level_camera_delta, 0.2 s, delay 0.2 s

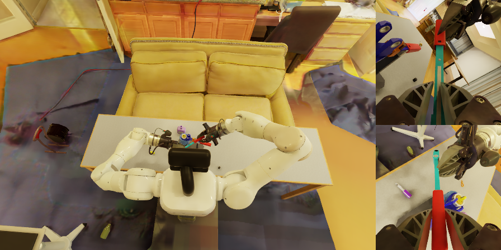R 74 1076 503, -69 72 -2, -51 -47 72, 15. L -27 1113 460, 97 10 -21, -4 -81 -59, 12. Camera 1500, 0 87 49, 100 0 0

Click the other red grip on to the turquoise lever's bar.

R497500498499499501485 L502496499500500498488
